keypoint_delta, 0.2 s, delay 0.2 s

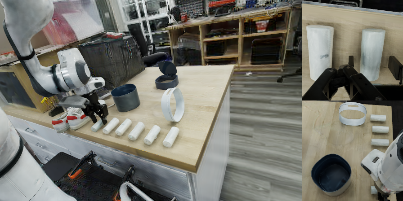R -341 413 650, 0 100 0, -91 0 41, 59. Camera 433, -11 48 87, 98 22 0

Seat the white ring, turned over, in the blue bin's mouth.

R500496498496500503504500499
